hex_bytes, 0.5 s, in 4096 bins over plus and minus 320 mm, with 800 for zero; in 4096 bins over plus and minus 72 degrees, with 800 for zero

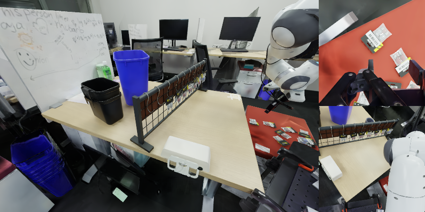R 727 488 697, 2 96 30, 86 -17 48, 58. Camera 460, -1 54 84, 100 1 0

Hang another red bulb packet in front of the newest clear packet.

4718589238DC68B8B3588
